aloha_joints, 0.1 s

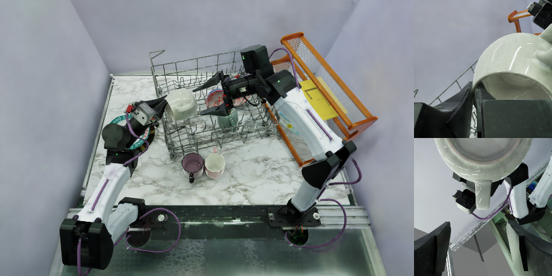R joints 34 100 114 -50 -51 97, 259 54 415, -2 93 -37, -59 -31 -75, 66. L joints -7 54 34 45 35 4, 310 170 367, 66 -67 33, -59 -74 -32, 6. Camera -166 47 948, 49 -1 -87, -1 -100 1
[-0.127, 0.937, 0.589, 0.781, 0.619, 0.077, 0.07, 0.595, 1.743, 1.986, -0.873, -0.884, 1.684, 0.74]

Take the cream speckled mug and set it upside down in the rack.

[-0.127, 0.935, 0.589, 0.791, 0.607, 0.077, 0.00, 0.594, 1.752, 1.996, -0.884, -0.880, 1.679, 0.73]
